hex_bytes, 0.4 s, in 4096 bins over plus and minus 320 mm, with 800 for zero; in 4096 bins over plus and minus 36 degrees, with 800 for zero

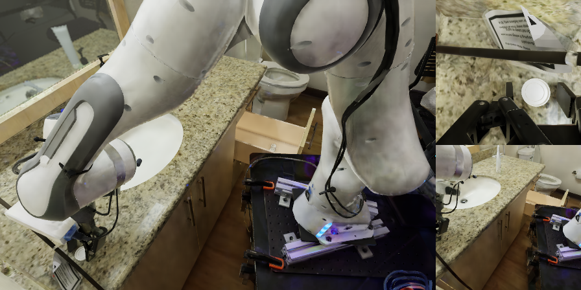R -327 593 206, -16 91 -39, -92 1 38, 53. Camera 608, 0 73 68, 100 0 0

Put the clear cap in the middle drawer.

8017FC80280080080065F
